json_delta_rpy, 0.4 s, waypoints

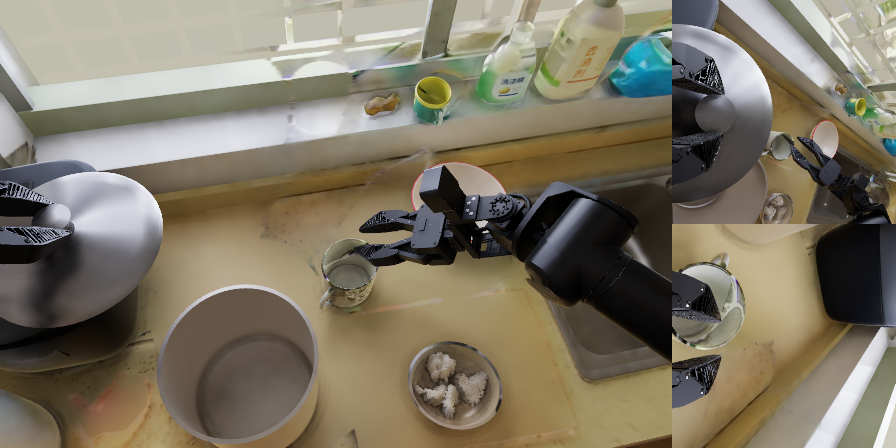R 573 -103 112, 41 70 -58, 89 -46 7, 32. L 509 264 375, 29 -66 -70, -91 -41 1, 36. Camera 173 21 821, 52 -10 -85, -19 -98 0

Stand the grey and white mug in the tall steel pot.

{"right": {"position": {"x": -20.8, "y": -1.4, "z": 7.1}, "rotation": {"roll": -16.1, "pitch": 2.7, "yaw": 18.4}}, "left": {"position": {"x": -0.1, "y": -0.1, "z": -0.1}, "grip": 0.25}}
